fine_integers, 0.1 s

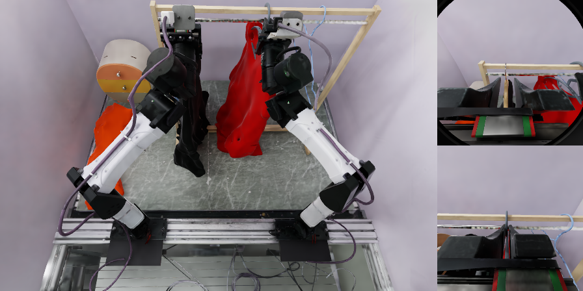R 425 -101 572, 89 3 46, 3 -100 2, 10. L 382 118 579, 94 4 33, 4 -100 -1, 37. Camera -176 48 949, 50 -4 -86, 0 -100 4
42543,-10082,57217,-16297,-422,-26698,967,38170,11798,57873,-17973,-310,-25283,3653

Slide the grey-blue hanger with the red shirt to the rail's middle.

41602,-10066,57296,-16252,-475,-26671,5331,40834,11995,57451,-18013,-260,-25231,3568
